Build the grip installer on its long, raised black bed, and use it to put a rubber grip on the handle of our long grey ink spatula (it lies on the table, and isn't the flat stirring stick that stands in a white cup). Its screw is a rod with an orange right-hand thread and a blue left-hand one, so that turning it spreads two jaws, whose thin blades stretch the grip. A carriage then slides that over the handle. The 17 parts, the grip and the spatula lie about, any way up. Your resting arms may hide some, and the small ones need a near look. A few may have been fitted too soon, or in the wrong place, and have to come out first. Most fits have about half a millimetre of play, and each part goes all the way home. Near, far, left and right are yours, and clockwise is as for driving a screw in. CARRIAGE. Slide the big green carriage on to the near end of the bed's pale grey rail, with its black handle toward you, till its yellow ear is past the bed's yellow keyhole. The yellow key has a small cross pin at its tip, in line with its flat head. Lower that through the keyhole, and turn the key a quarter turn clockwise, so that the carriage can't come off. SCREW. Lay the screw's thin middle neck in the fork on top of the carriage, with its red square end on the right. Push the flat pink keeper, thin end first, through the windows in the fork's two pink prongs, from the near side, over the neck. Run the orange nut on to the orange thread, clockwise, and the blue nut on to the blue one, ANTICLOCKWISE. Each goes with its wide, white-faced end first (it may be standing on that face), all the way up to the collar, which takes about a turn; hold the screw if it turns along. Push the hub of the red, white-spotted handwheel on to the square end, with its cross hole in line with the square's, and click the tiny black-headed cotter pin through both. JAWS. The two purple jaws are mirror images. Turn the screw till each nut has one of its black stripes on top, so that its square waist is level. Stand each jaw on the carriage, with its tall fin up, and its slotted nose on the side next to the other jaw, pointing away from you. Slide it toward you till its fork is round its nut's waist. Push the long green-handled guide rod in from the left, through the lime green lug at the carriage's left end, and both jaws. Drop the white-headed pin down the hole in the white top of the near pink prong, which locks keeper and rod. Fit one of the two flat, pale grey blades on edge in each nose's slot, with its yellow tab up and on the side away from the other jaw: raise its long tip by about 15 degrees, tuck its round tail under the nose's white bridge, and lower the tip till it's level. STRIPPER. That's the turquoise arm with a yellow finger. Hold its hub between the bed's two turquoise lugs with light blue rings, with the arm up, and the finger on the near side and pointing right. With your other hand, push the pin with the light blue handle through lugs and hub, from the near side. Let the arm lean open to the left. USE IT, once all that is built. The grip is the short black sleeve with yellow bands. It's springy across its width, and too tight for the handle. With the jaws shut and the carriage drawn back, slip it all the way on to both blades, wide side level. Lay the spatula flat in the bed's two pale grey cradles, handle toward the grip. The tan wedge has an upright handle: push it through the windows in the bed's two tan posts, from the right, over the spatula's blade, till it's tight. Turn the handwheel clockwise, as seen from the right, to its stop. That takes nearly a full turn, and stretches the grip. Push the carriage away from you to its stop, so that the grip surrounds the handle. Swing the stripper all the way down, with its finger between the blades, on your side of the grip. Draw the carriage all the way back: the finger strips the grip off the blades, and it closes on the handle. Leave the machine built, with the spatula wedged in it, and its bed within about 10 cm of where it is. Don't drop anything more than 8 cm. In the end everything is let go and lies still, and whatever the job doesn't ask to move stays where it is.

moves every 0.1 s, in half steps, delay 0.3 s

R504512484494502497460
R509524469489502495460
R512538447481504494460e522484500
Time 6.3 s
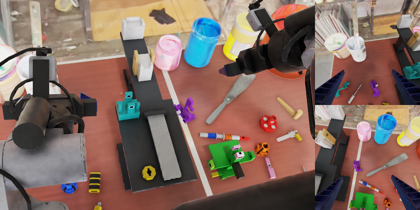C557 R571647376474581552590501543104e633620311 L465647346487557581599503514104e485644241

R515550433477506491467e528480501
R522560424473506487479
R524568410467506486492
R524570406465506488500e515498492
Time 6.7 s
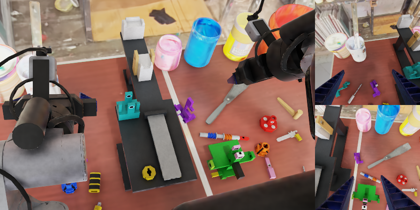C557 R573651369478586545591503540059e634619311 L465647346487557581599503514104e485644241

R522570406465508488500e521490494
R528570409468508484500
R526570406467508486500
R521570416467508488500
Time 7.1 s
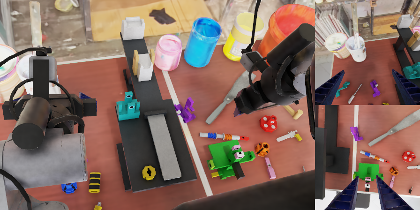C557 R577664352487596526593503536039e637619310 L465647346487557581599503514104e485644241

R520568430471506489500e508494501
R513562459477506491500e504484515
R511558487481504490500
R504544496487504494500
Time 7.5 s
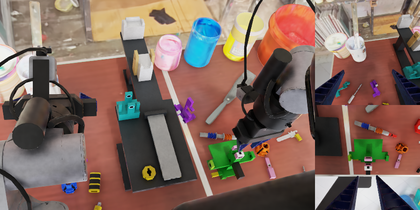C557 R582679333497600503596502529039e637622306 L465647346487557581599503514104e485644241

R500530498492502497500e494486519
R500514500e502482518
R504504502
hold
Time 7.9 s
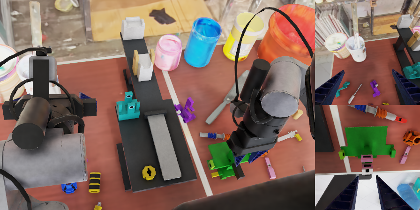C557 R584691328502599488597501526039e636621309 L465647346487557581599503514104e485644241

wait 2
R504514498
R506528497498500498500
R507536493e501494506
R501538492e501492508
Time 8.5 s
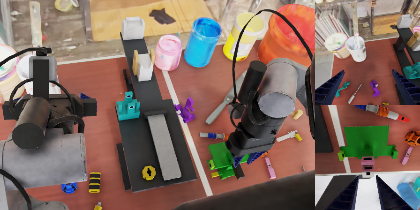C557 R584692328503599488597500526039e636619311 L465647346487557581599503514104e485644241

R504530496
R502524496
R500516496
R501512494
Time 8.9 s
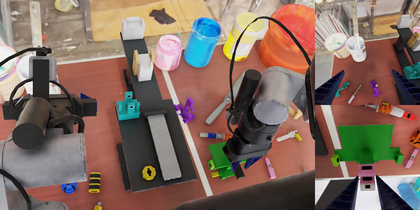C557 R584699327504599487597500526039e636618311 L465647346487557581599503514104e485644241

R500508498e501492506
R498504498e503492506
hold
hold
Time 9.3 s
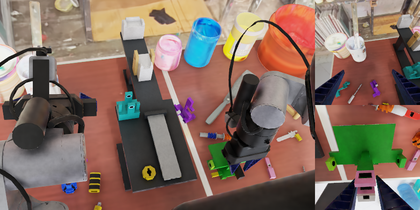C557 R585702327504599487597499525039e636619311 L465647346487557581599503514104e485644241

R500500498500500500461
R500500500500500500461
R500500500500498500476
R500500500500498500485
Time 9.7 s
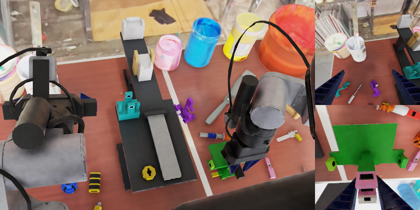C557 R584703326504599487597500526031e636618312 L465647346487557581599503514104e485644241

R500500500500500500485
R500500500500500500485
hold
hold
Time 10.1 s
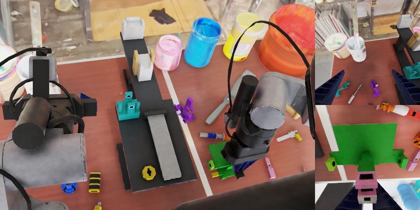C557 R584703326504599487597500526016e636618312 L465647346487557581599503514104e485644241

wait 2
R500488498
R498476498
R496470500
R496468502
R496468502e508474517
R496468502e508470519
R496470502
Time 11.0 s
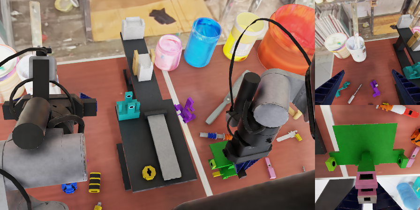C557 R584699326504599486597499526016e637616312 L465647346487557581599503514104e485644241

R496480500
R494480497
R490476495
R487472494e502474518
